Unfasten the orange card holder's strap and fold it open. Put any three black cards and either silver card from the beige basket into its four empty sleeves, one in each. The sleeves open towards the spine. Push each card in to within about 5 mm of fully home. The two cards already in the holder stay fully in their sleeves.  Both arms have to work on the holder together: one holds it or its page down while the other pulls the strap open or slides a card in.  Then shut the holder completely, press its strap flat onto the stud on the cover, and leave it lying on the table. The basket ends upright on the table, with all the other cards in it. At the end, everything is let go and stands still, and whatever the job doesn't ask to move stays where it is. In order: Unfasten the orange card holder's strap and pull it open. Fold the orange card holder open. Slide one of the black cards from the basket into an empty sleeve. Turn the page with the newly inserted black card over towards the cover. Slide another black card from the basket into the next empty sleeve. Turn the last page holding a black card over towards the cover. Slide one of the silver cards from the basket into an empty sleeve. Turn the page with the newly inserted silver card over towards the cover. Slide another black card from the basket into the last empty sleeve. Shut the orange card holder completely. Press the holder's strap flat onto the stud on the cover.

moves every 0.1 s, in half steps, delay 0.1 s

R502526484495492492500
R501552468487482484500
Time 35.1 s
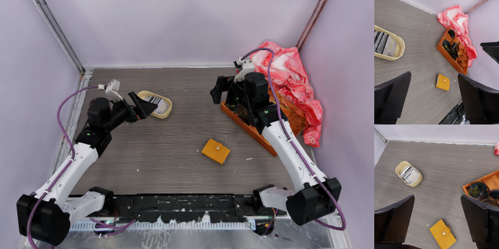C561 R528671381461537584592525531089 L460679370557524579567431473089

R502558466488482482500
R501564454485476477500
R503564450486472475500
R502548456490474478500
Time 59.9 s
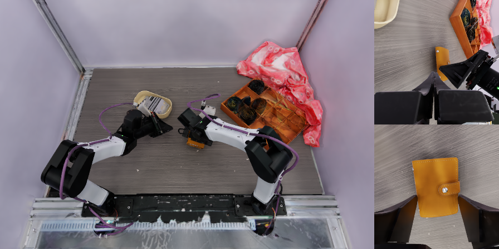C561 R506731361507585552594512468078 L478719368566542562562423486000

R558526501502510466490
R558526501502508466490
R557526499502508466490
R554522498501508468490
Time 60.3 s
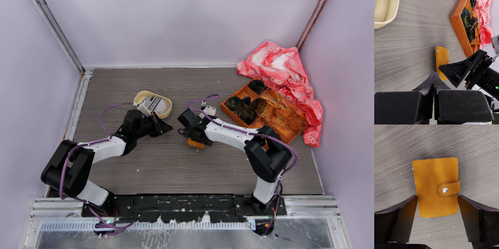C561 R508733361510585552594509467078 L478719368566542562562423486000

R549512499501506473490
R544506502502506477490
R535500503502506482490
R522498505504504488490
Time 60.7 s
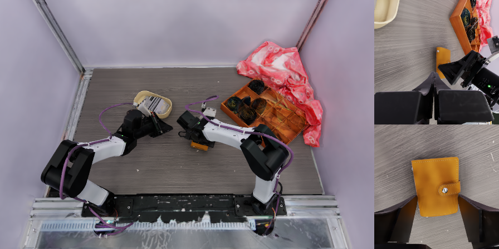C561 R512735360519584551594499466077 L478719368566542562562423486000

R509494506504502495490
R498492508
R495494508
R492494505
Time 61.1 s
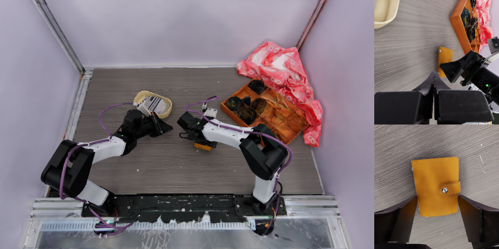C561 R515735360523583551593495465077 L478719368566542562562423486000

R492494505
R492494505
R492494505
R492494505
R492494505
R492496505
R493496504
R495496503
R497496502
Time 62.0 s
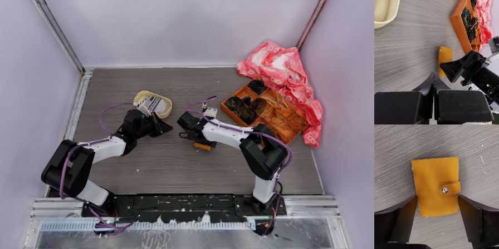C561 R514734360523582552594497465077 L478719368566543562562423486000

R496498500
R497498499
hold
hold
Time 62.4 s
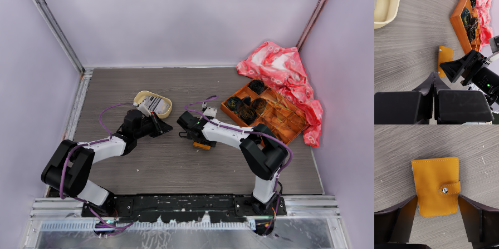C561 R513734361522582552594497465077 L478719368566542562562423486000

hold
R499502498
R499504498
R499506498
R501508497
R501508497
R502508496
R502508496500500500514
R504508495499500498512
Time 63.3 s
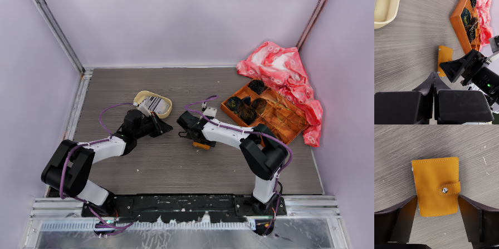C561 R513734361521582553594498465077 L478719368566542562562423486000

R504508495499500498511
R507508493
R507510493
R507510493
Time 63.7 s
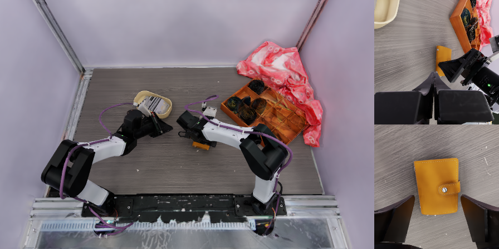C561 R513734361521582553593499465088 L478719368566542562562423486000

R507508493
R506506494
R504504495
R503486498
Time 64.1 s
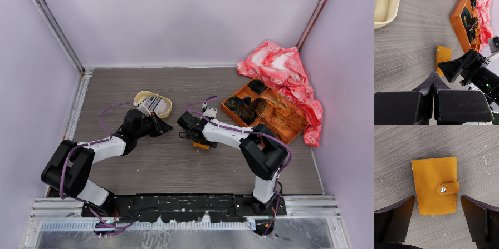C561 R513735361522582553593498465088 L478719368566542562562423486000

R502468499
R502450499
R498434501
R496436505
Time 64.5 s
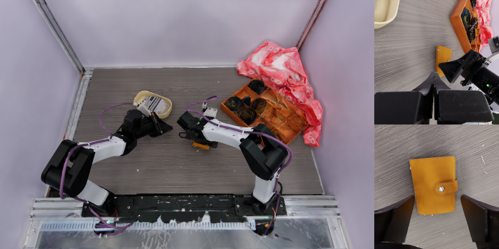C561 R514733360523583551593496465088 L478719368566542562562423486000

R496450505
R499468503
R498478501
R496478505
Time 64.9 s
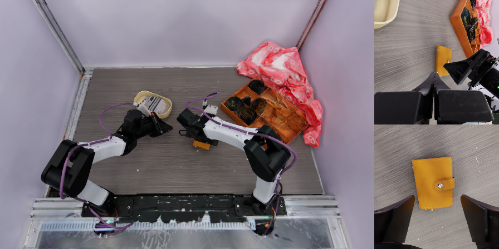C561 R514729360523583552593496465088 L478719368566542562562423486000

R494478506
R494478506
R496482505
R498490501
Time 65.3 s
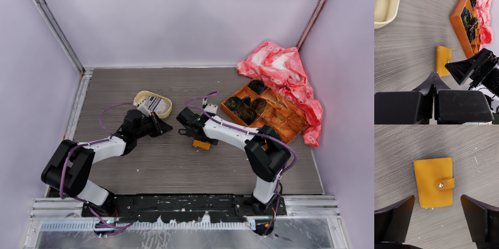C561 R514727360522582552593497465088 L478719368566542562562423486000

R498496501
R498500501
hold
hold
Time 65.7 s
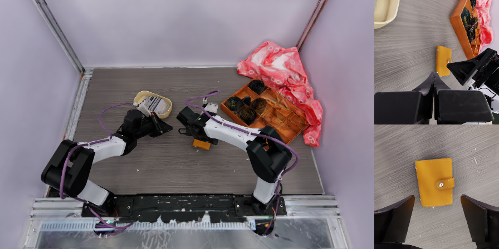C561 R513726360522582553593498464088 L478719368566542562562423486000

hold
hold
R501504502501484502460
R502502503503468501460
R504502502504454502460
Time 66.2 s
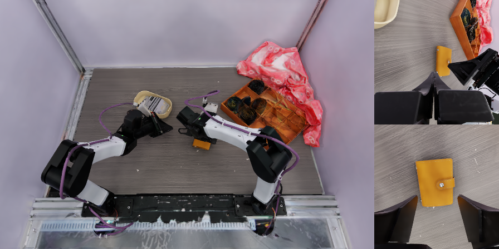C561 R513726361520582554595498468050 L478719368566542562562423486000

R506504501505446504487
R502504506505442504492
R495508508505438504500
R491508508505436504500
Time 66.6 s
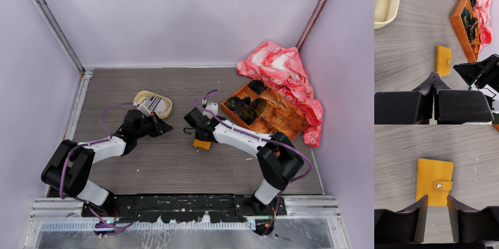C561 R516725361506581559599500490037 L478719368566542562562423486000

R490508507506436506500
R490506507506434506500
R490504507507434507500
R487504506509432506500
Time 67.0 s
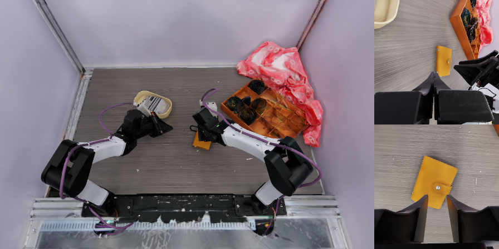C561 R517726361490580559599501516037 L478719368566542562562423486000

R488504503509432506500
R485504503509432506500 L519504497
R485504503510432508500 L540510496
R487504501510432508500 L558516494
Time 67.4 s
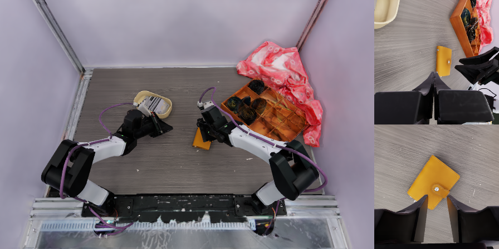C561 R517726362473579555591502541037 L479719369566543562562423486000

R487504499510430508500 L568516491500502500500
R486502497510430508500 L566514495
R485500495511430510500 L562508500503500498500
R484502494509432511500 L560508501
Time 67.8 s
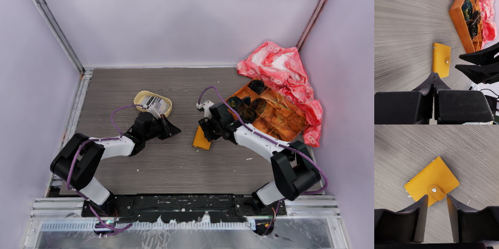C561 R518726364459578548578502563037 L490723367568544559563423485000

R485502491509436511500 L555508500
R485504491507444510500 L547506498
R483506489505452508500 L538502499
R485508491503458508500 L532500501
